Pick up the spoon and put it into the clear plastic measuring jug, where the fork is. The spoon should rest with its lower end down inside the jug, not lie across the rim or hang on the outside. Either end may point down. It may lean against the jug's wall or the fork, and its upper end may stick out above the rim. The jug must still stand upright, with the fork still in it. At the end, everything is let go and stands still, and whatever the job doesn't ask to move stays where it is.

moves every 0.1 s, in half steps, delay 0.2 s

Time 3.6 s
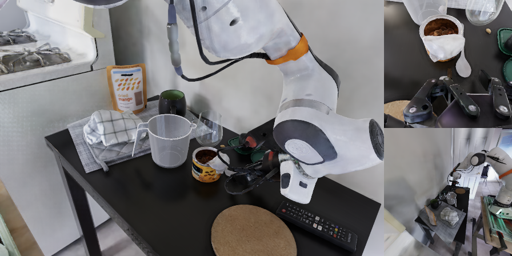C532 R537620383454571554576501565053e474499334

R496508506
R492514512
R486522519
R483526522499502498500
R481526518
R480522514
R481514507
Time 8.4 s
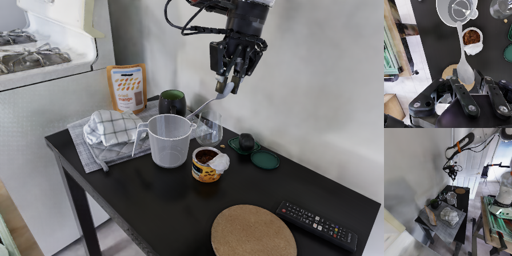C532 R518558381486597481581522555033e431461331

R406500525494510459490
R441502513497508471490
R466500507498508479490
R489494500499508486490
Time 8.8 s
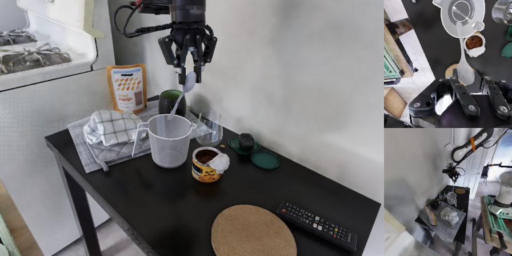C532 R499558387508596474585507552033e418455320

R503490497500506489490
R509486496501506491490
R511484496499506492490
R511482496500506494490
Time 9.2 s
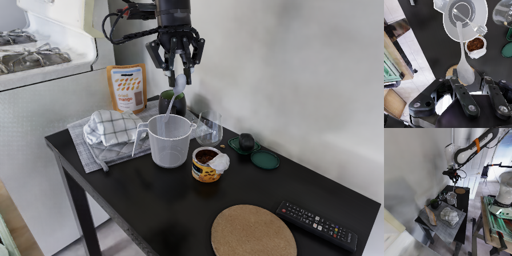C532 R495559388512596474586503552033e416455318

R512482497500504494490
R510484498500504494490
R507488497
R504494499
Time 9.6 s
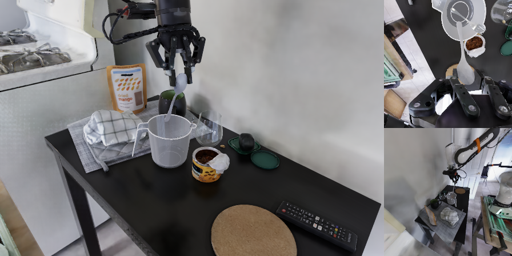C532 R496558388514596474586501551033e415455317

hold
hold
hold
R501512502
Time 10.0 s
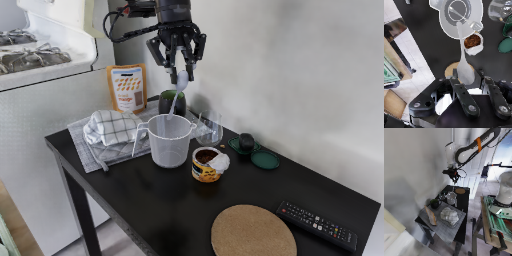C532 R497557388516595474587499550033e415455316

R500524504
R496556512
R496584521
R494608528
R496622532
R494624535
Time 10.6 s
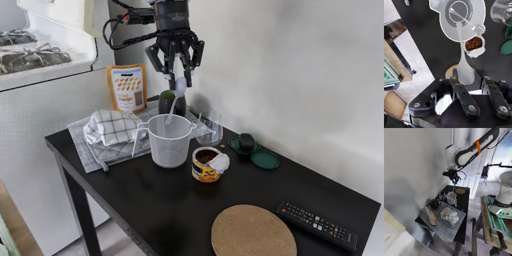C532 R496563389515595474587499549033e416455319

R494622535
R494608533
R494594528
R496572523
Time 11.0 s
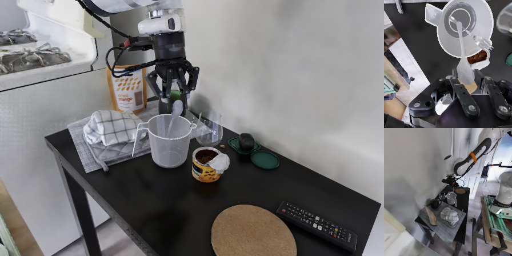C532 R494580393515595474587500549033e420457327

R499554518
R501538514
R503526512
R504518509
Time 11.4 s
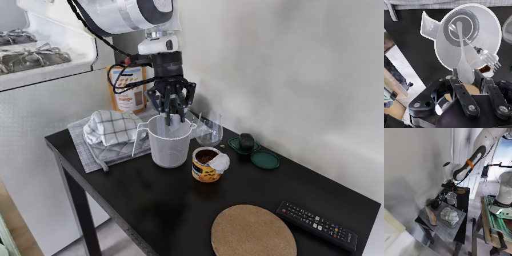C532 R492590395515595473587500549033e423460333

R504512509
R504510509
R503510507
R503510507
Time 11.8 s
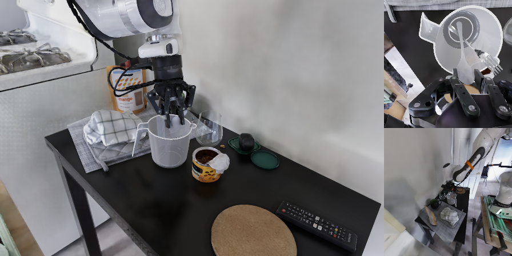C532 R492591395515595473587500549033e424460335

R503510507
R502508506
R501504504
hold
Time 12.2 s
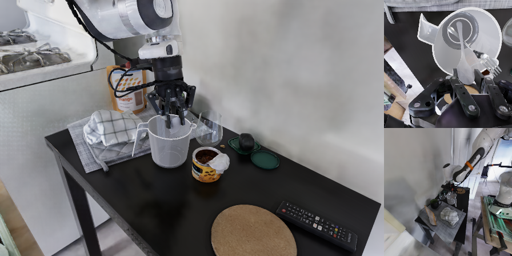C532 R492592396515595474587500550033e424460335

hold
hold
R504498500
R504498500
hold
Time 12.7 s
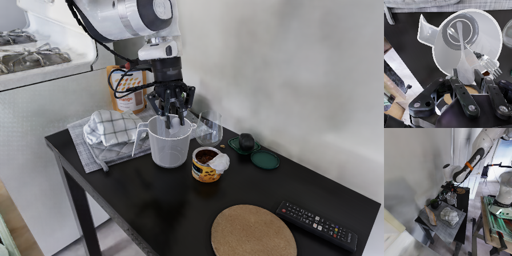C532 R492593397515595474587500550033e424461336

hold
hold
hold
hold
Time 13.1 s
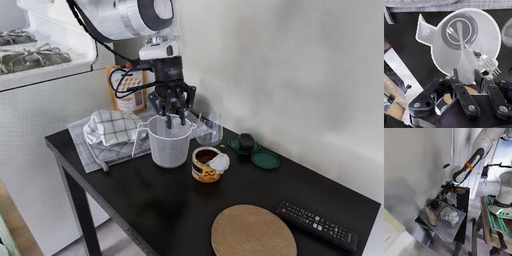C532 R493592397516595474587499549033e424461336

hold
R499500498499500503518
R499500498499500503518
R499500498499500503518
R497500499499500503511
R497500497
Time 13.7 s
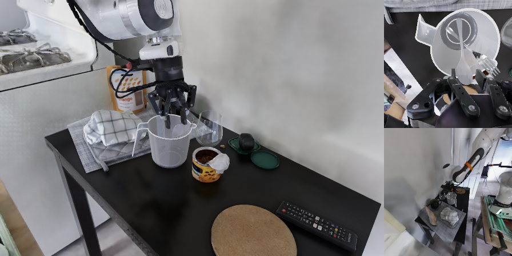C532 R493592397516595474587499549045e424461336

R497500497
R497500497
hold
hold
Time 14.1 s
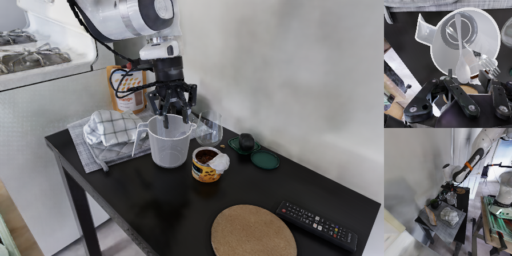C532 R493592397515595474587500549051e425461336

hold
hold
hold
hold
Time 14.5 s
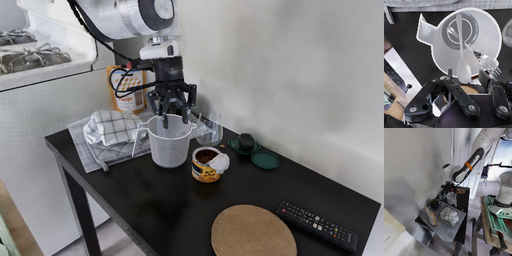C532 R493592396515595473587500550051e425461336

hold
R499490503
R499482503
R496456506
R493434509
R489406511
R484386513
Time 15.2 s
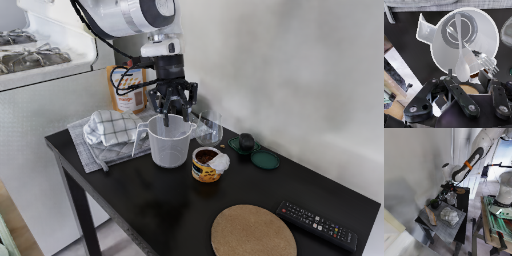C532 R493590397514595473587501549051e424460335

R480384510
R481390506
R484416502
R487440499
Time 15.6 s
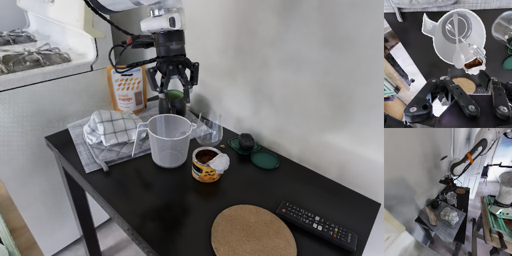C532 R493576399514595473587501549051e421458331

R488468498
R488484498
R489492500
R489494500
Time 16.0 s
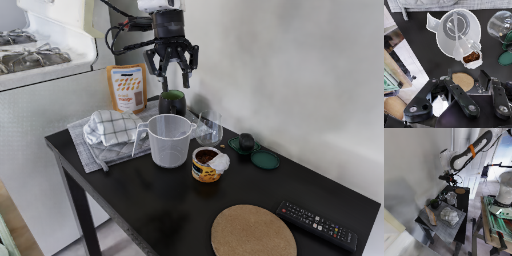C532 R493568399514595473587501549051e419457327

R489494500
R491494499
R491494499
R493494499
R495496498
R496498495
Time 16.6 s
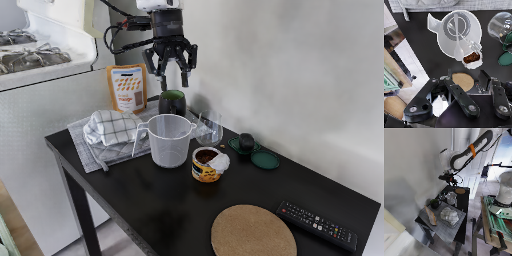C532 R492567400514595473587501550051e419457327

R498502494
R498504494
R499504496
hold
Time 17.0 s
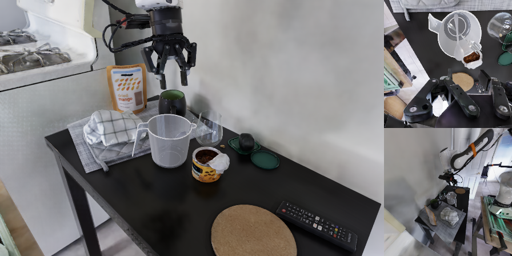C532 R491566399514595473587501550051e418457326

hold
hold
hold
hold
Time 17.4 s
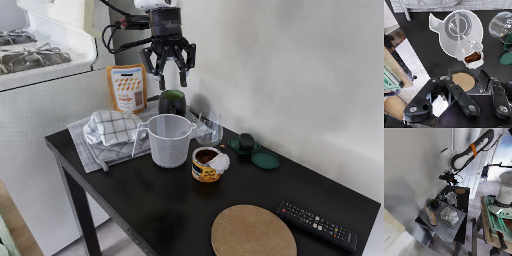C532 R491567399514595473587501549051e418457326

hold
hold
hold
hold
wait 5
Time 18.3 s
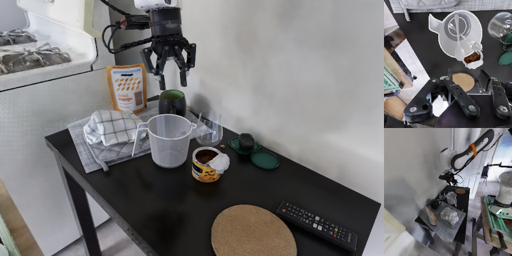C532 R491567399514595474587501549051e418457326

hold
hold
hold
hold
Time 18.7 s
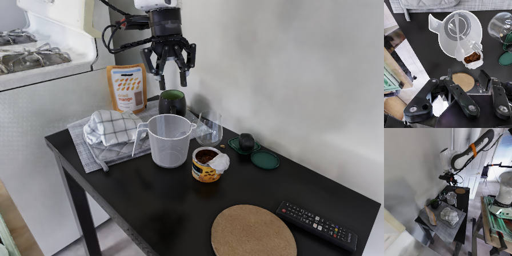C532 R491567399514595474587501549051e418457326

hold
hold
hold
hold
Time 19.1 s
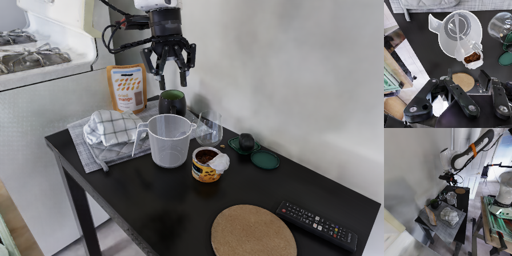C532 R491567399514595474587501549051e418457326

hold
hold
hold
hold
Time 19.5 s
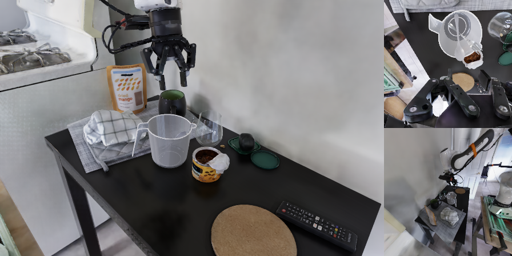C532 R491567399514595474587501549051e418457326

done
